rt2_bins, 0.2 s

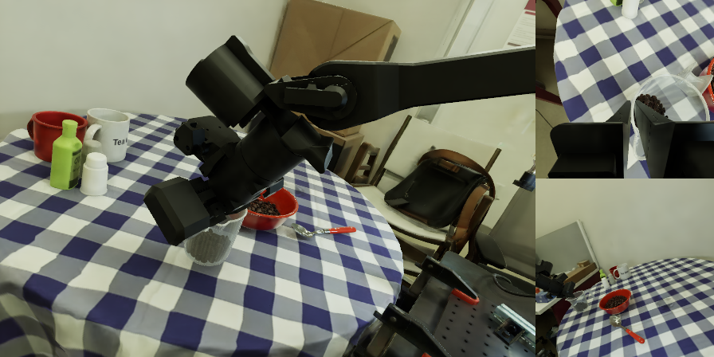R 558 116 105, 52 -15 -84, -13 -99 9, 4. Camera 364 431 338, 32 -87 -38, -85 -44 29

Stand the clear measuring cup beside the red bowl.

0 128 128 119 128 128 128 255
